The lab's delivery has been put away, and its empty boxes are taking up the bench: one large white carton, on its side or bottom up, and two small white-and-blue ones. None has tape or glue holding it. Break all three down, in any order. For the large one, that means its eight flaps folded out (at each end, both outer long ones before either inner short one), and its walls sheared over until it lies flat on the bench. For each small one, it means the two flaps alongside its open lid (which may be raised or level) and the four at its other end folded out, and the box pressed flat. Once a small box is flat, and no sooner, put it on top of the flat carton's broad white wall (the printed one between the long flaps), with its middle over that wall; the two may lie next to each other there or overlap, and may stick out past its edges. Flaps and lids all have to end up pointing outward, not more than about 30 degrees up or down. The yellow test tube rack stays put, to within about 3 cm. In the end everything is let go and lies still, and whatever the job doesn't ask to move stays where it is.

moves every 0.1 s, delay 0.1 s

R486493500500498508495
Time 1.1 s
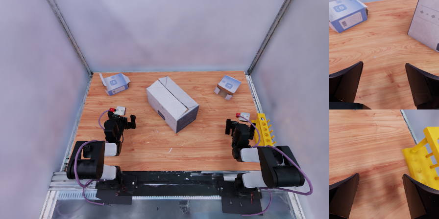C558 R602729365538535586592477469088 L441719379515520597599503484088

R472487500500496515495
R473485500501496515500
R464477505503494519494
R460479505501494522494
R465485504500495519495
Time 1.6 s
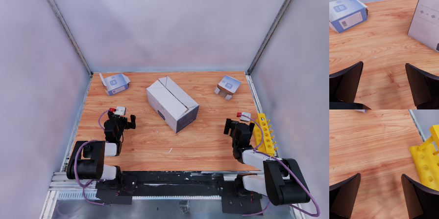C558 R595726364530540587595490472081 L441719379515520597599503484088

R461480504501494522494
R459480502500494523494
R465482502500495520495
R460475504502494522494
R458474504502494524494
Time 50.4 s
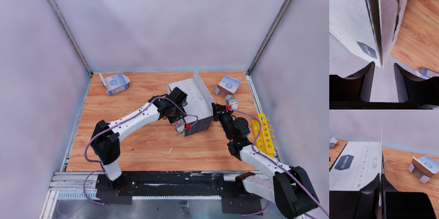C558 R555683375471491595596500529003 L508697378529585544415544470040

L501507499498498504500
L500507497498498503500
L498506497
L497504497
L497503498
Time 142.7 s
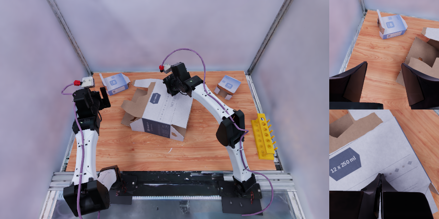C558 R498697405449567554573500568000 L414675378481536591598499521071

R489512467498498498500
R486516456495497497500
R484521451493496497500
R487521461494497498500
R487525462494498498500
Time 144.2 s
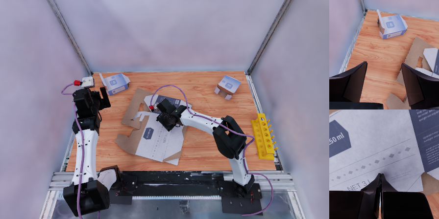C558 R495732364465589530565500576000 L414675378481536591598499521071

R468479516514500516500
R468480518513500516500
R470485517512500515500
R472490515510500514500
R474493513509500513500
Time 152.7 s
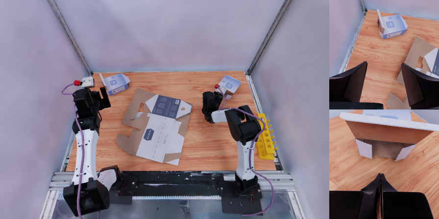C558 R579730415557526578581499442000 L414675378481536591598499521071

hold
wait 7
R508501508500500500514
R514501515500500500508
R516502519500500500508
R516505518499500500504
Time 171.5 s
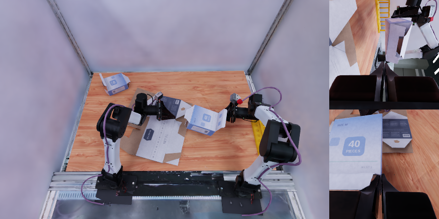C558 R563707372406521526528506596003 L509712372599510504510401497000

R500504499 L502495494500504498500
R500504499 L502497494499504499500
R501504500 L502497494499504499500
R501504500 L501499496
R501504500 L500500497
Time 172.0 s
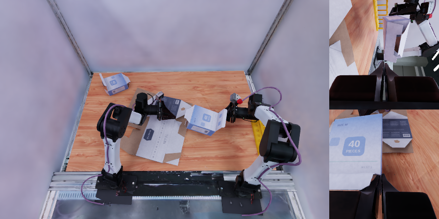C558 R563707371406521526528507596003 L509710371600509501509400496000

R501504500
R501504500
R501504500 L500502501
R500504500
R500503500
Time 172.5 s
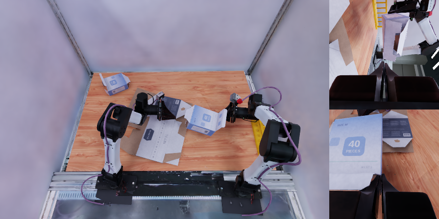C558 R563708371406521526528508596003 L509710370600508499508400496000

hold
hold
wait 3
L513492500505500506500
L526485500510501511500
L532486500510501510500
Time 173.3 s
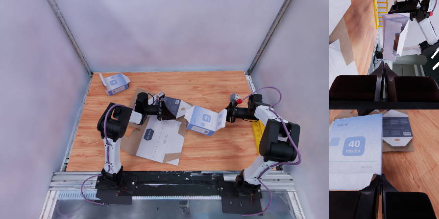C558 R563708371406522526529508595003 L511711371599510499510401497000

L530487498510500507500
L522497499506498505500
L518506501502497504500
L513503503502497503500
L508502504502497501500
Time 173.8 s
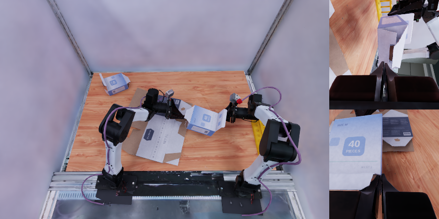C558 R563708371406522526529508595003 L522708369598517496516402489000

L502496503501497501500
L500490503501497501500
L499480502
L498471501
L499463502
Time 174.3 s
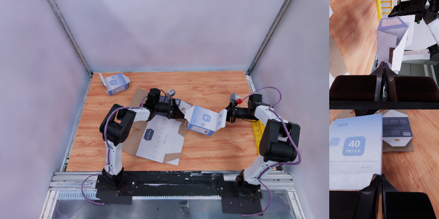C558 R563708372406522526529508596003 L523708369598518497518402490000

L501457502504498499500
L506459500504498499500
L511464497503498500500
L510474495
L506481496
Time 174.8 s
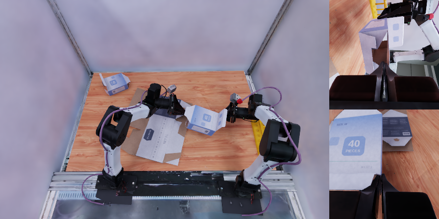C558 R564708372406522527529508595003 L525698370598518497518402489000

L495490498501499501500
L487494500502499502500
L483496501503499503500
L482496499504500503500
L482495500504500502500
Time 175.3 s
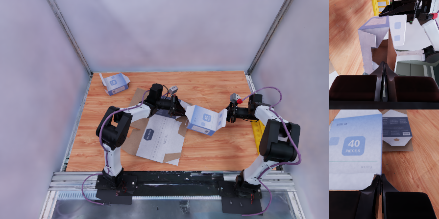C558 R564708372406522527529508595003 L525699368598522496521403491000

L483494499504501502500
L485494497504502501500
L485493496504502501500
L486491497505502500500
L487490497505502499500
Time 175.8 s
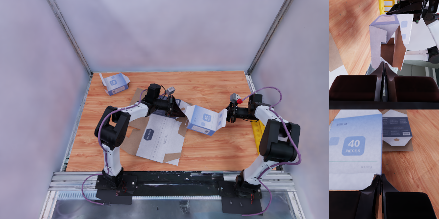C558 R564708372406522527529508595003 L521702369596526497526404492000

L490488497527508498500
L492486497548513496500
L493485497567518495500
L495482498578520493500
L496483499583521493500
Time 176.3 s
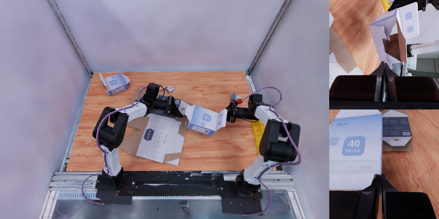C558 R564708372406522527529508595003 L518703369596527496523413457000

L497487499585521494500
L498493497585521495500
L497499496584520496500
L496502499562514497500
L497500501542509498500
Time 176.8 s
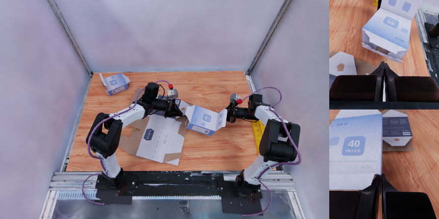C558 R564708372406522527529508595003 L518700367597525495499483401000

L497498503524504499500
L497498501514501500500
L496498499508500500500
L496498498505499500500
L497498497503499500500
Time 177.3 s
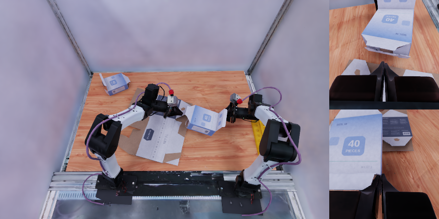C558 R564708372406522527529508595003 L518700368597525496493509401000

L498498498
L499498499
hold
hold
hold
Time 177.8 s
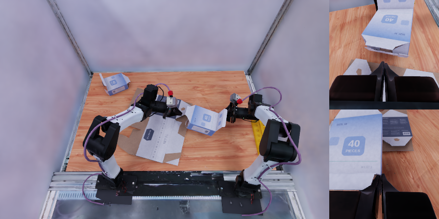C558 R564708372406522527529508595003 L517700368597525497494512401000

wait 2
L515500497499501506500
L529501495499502512500
L537502495499501516500
L537507499500500517500
L518518503497497514500
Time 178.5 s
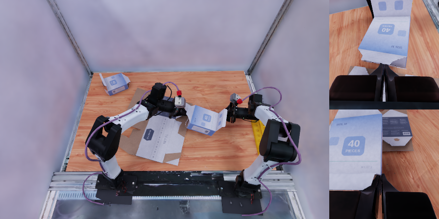C558 R564708372406522527529508595003 L526696365595531495490515402000

L505523505496497511500
L497526506496497507500
L496527508498499505500
L493528509498499504500
L489530510498500503500
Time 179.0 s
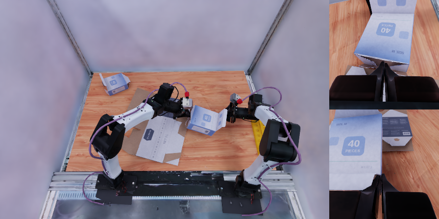C558 R564708372406522527529508595003 L529700365592539496490512401000

L487529509498500503500
L485525512
L487523511
L490523508
L494520504
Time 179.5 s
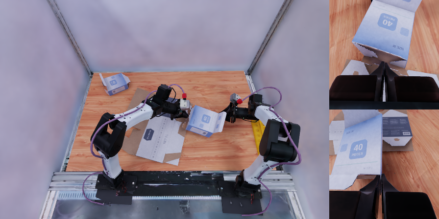C558 R564708372406522527529508595003 L526705367591542498492513401000

L496517502497502500500
L496507501496506495500
L495499500495509489500
L495493500493512485500
L495488498493515483500
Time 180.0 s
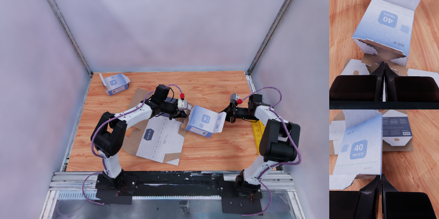C558 R564708372406522527529508595003 L524706368592538495490513401000

L498493496493513487500
L500497495494510491500
L501498496496507494500
L501500498497505496500
L500502500496504497500
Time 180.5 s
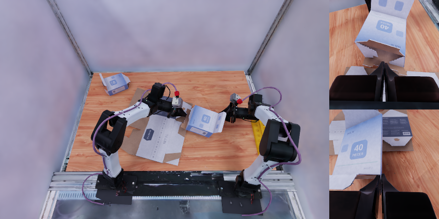C558 R564708372406522527529508595003 L523703367595527486482512402000

L499504500496503498500
L499504501496502499500
L499501503
L500498502
L501496502
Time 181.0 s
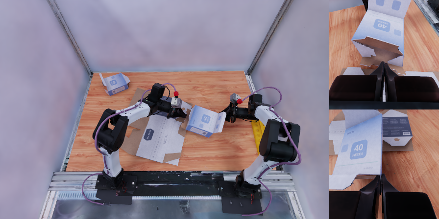C558 R564708372406522527529508595003 L523704367595525482480508402000

L501496501
L500498501
hold
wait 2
R505510499497500498499 L490498502
R511520498495499495499 L481495504
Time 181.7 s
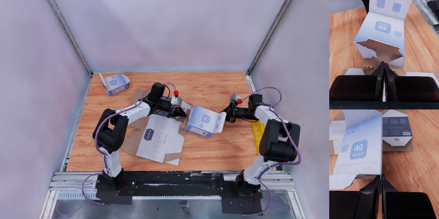C558 R564708372406522527529508595003 L523703367595524482480509402000

R516529497492499492499 L487506502499499501500
R521532499491499489499 L497517498499499500500
R524530499492499488499 L510527492498499500500
R525529499493498487499 L516539489496498501500
R519520498495499490499 L514536490496499502500
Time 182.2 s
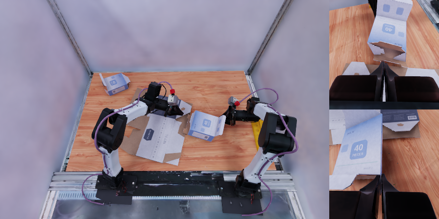C558 R567719371407530522527515595003 L520706370596524485483506402000

R513518498497499492499 L513535493497497502500
R509513499498499495499 L511528497499496502500
R508515500499499495499 L511528497499496502500
R507514500499500496499 L509525496499496502500
R507511500499500496499 L508525495499496502500
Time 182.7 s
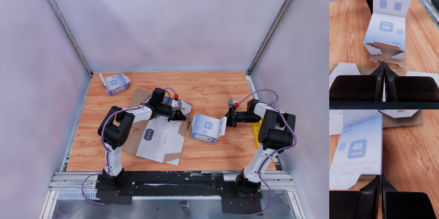C558 R570725370408534520527517595003 L524715368596523484483501401000

R507509501500500496499 L506522496499496502500
R507509500500500496499 L506521496499497502500
R507510500500500496499 L506521496499497503500
R507510500499500496499 L505521495499497503500
R507510499499500496499 L505521495499497503500
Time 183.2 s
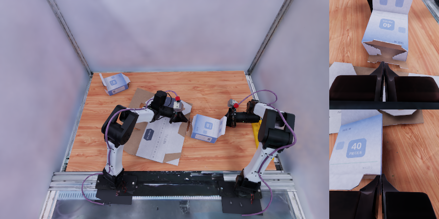C558 R570726370408535520527516595003 L526719368596523485485499401000

R506510499499501496499 L505521494499497503500
R506509499499501496499 L503520494499497503500
R506508499499501496499 L502517494500497503500
R507506500499501496499 L501514495500498502500
R506506499498500496499 L501513495501498502500
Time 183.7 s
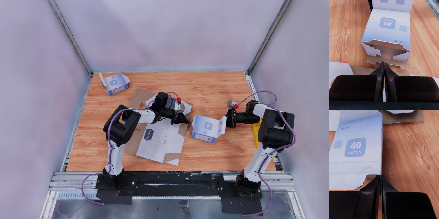C558 R570727370408535520527515595003 L528722368596523486486497401000

R506505499498501497499 L501513495501498502500
R506505499498501497499 L500513494500498503500
R505503499 L500511495
R503502499 L501507498
L500503500
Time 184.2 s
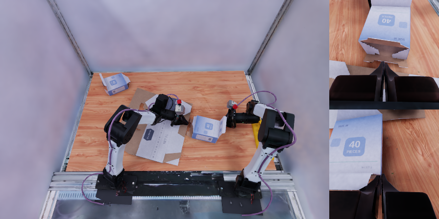C558 R571728370409538520527516595003 L528724366596525487487497401000

hold
hold
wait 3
L506501499
L512504497500502499500
L518507496500503499500
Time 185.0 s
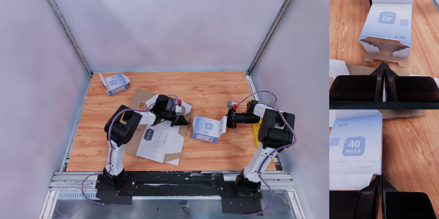C558 R571729370410538520528516595003 L528725366596526487488497401000

L521508496500503499500
L517504501
L514499505502500498500
L509500508503500498500
R498499500 L504504510503499498500
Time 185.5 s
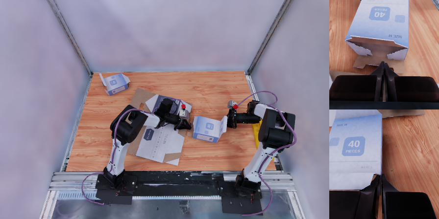C558 R572729370410539520528516595003 L532731362595526483484495401000

R498499500 L501506511503499498500
L499507511503499498500
L499503510
L500501508
L502495506500503496514
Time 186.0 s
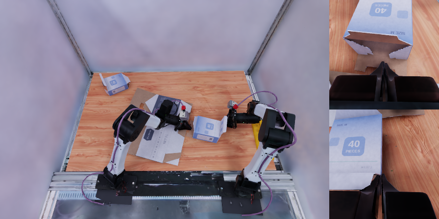C558 R572729370410539520528516595003 L533734363595526484484497401000

L504490506499506492506
L511490503498506492506
L517490502499504494500
L521490500499502496500
L523490499500501497500
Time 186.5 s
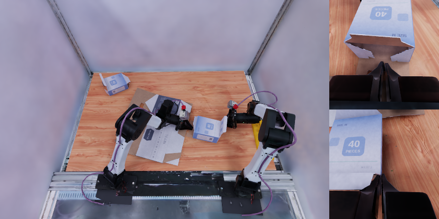C558 R572729370410539520528516594003 L535734363596521481481497402004

L520490499500501497514
L514490503501500498514
L508491507501500498511
R500499502 L506492505
R501499502 L506492505
